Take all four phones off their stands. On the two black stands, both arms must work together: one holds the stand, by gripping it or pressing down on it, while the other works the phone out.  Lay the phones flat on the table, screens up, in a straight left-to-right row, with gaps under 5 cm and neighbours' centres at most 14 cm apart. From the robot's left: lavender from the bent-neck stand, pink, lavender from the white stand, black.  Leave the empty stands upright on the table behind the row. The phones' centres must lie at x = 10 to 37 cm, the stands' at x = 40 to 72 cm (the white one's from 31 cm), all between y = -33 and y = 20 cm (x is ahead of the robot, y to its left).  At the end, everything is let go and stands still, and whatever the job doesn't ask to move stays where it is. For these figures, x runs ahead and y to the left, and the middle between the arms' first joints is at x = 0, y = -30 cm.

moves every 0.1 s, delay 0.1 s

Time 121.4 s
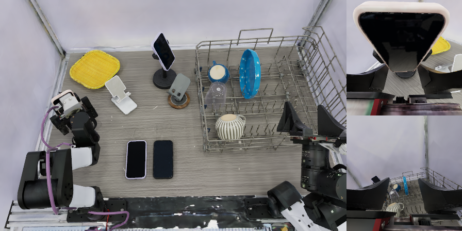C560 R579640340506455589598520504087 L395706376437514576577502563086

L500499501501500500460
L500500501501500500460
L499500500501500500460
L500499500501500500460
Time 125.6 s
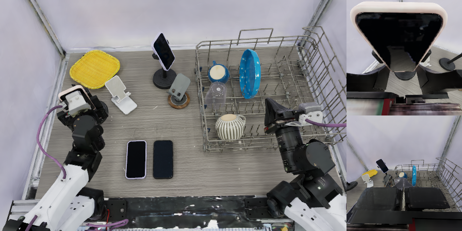C560 R560652353482480596598509520000 L416685368456509589589495545076

R465505511490485499500 L533527474486510503490
R464504512489485500500 L535525478487510504490
R464504513489486500500 L536523483488510505490
R467503512490487500500 L534520487489509506490
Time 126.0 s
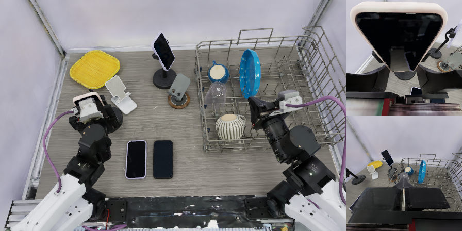C560 R549657358469494595595508531000 L429686363471513595595496530076

R467503514489487500500 L536516495492509506490
R467502514489487500500 L536513501494507506490
R467499514490487500500 L535513505495506506490
R467498516490487501500 L537517509497506505490
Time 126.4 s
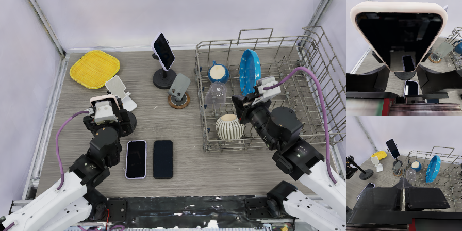C560 R538663364458510590591508541000 L442687362483516597599499517076

R468500518489487500500 L537516512499507503490
R469499519489488500500 L535513513501506501490
R467501520489488500500 L532515515503506500490
R466503520488487500500 L531519516503507501490
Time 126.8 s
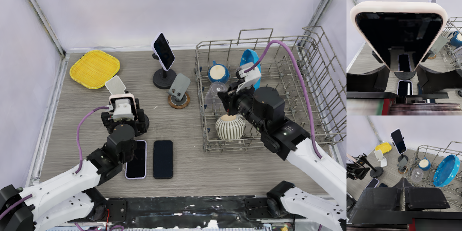C560 R528667370449524583586511550000 L453692366490519598600502509076

R469502519489488500500 L527520514503507501490
R470505520489488500500 L520524509502506501490
R469507519488487500500 L513527504501505502490
R472505517490488500500 L507528500500504502490
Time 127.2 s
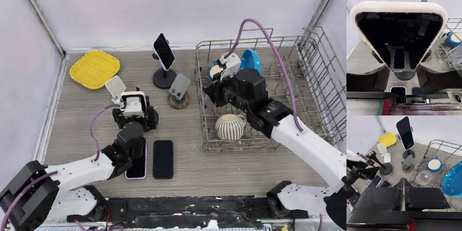C560 R518671377441537572580515558000 L461696372495514599600500505076

R471509516488487500500 L503531496498504504490
R470512514487486500500 L499532494497503505490
R474508511489488500500 L498529493496502505490
R474514510488487499500 L497528493496502506490
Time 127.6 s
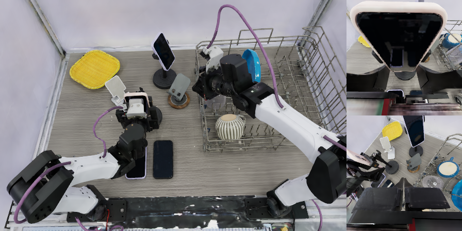C560 R509677383435548559574522564000 L463698374497511599600498503076

R474518507487485499500 L496528492496502506490
R478511505490487500500 L496528492495502506490
R477517503488486499500 L495528491495502507490
R477520499486485499500 L495526491494502507490
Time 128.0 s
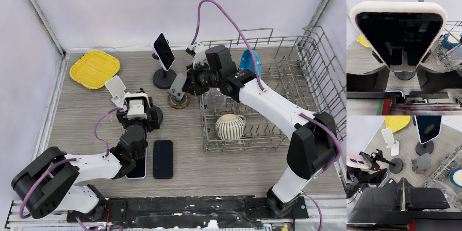C560 R501685386430557544567530568000 L463699374497510599600497503076

R480511500490487500500 L495525491494502507490
R478518496487486500500 L495525491494502507490
R477523490485485500500 L495526491494502507490
R480513493488487501500 L496524492494502507490
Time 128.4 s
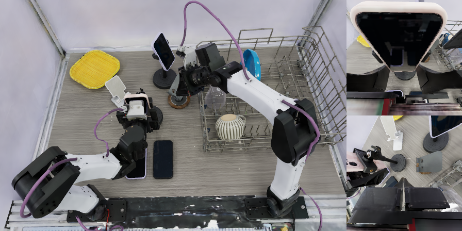C560 R495693387428564529561538570000 L463701373497511599600498503076

R478519489486487502500 L498517495496501505490
R476522483484485502500 L500508497498501503490
R477514485487487503500 L500504499
R474518481486486502500 L500504499
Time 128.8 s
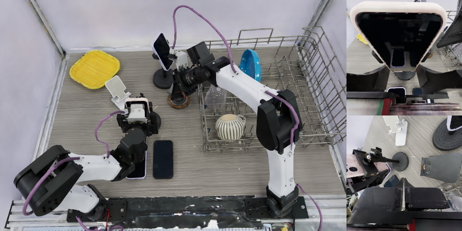C560 R489701387427567513555547569000 L462705372498514599600501502076

R473521475484486502500 L500504499
R474515477486487503500 L500504499
R474519475486487503500 L500503499
R477518475487489503500 L500503499
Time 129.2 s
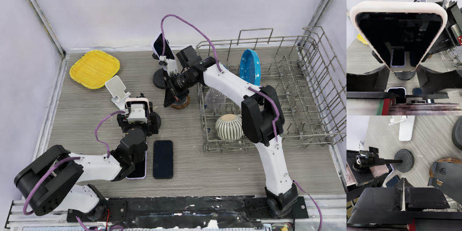C560 R483710384427568496549556566000 L462705372498514599600502502076

R477514478489490504500 L500503499
R478511480491491504500 L500503499
R484502484494493504500 L500503499
R485499486495494503500 L500503499
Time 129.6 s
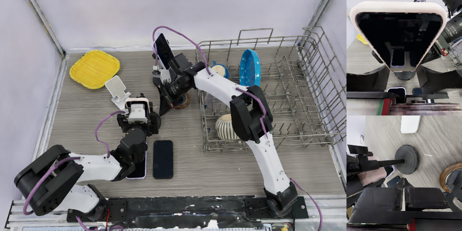C560 R478718379428568485545563563000 L462705372498514599600502502076

R487498488497495503500 L500503499
R486499489497496503500 L500503499
R487501487497496503500 L500503499
R487502488497496503500 L499503499
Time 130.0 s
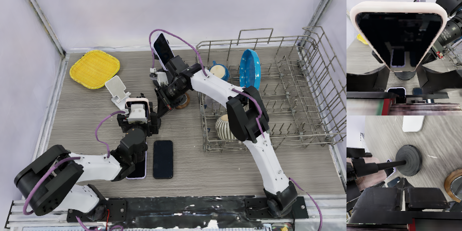C560 R476720378428567482544564563000 L462705372498514599600502502076

R487502490497497504500 L499503499
R487502490497497504500 L499503499
R487502491497498503500 L499503499
R489500491497498503500 L499503499
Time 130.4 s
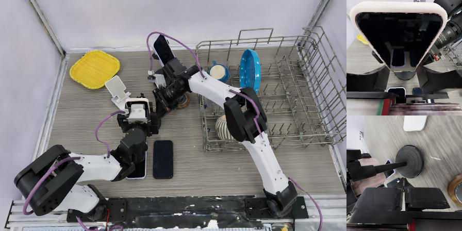C560 R474722377428567481543564564000 L462705372498514599600502502075

R491499491497498503500 L499503499
R492497492497498503500 L499503499
R493497492497498503500 L499503499
R493497492497498503500 L499503499
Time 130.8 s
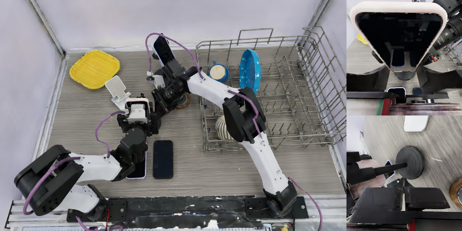C560 R473722376428567481543564563000 L462705372498514599600502502075

R494497492497498503500 L499503499
R494498493497498502500 L499503499
R496499494 L499502499
R498500497 L499503499
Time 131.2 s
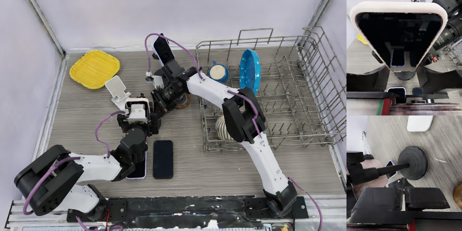C560 R472722375427565478541567563000 L462705372498514599600502502075

L499502499
R500497501 L499502499
R501496502 L499502500
R501497502 L499502500
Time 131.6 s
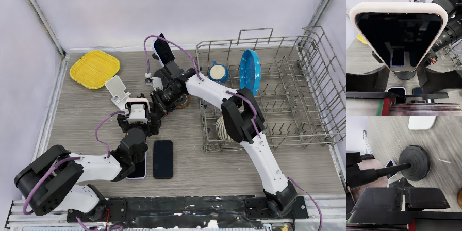C560 R471722374427564477540568562000 L462705372498514599600502502075

R501497501 L499502500
L499502500
L499502500
L499502500
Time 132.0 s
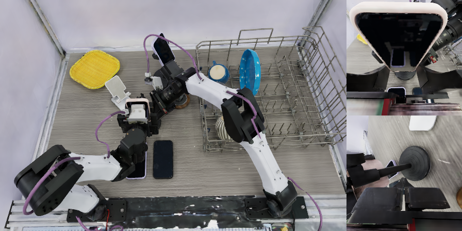C560 R471722374427564477540568562000 L462705372498514599600502502075

L499502500
L499502500
L499502500
L499502500
hold
L499502500
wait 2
R495510498
R490520495
R490525496
R492530494
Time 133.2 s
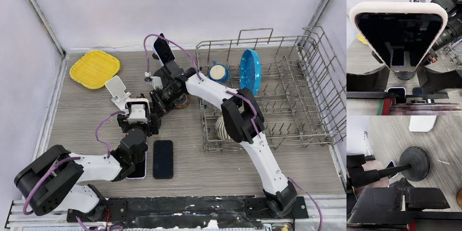C560 R470722374426564478540568562000 L462705372498514599600502502075

R500535496500500496500
R506537499501501493500
R509535501501502492500
R510533502502502492500
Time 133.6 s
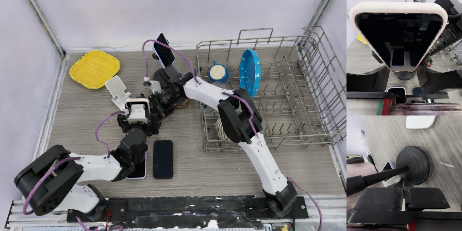C560 R470727373427565477541567562000 L462705372498514599600502502075

R510533502502502492500
R511535501502502491500
R513537501501502490500
R514539500501502489500
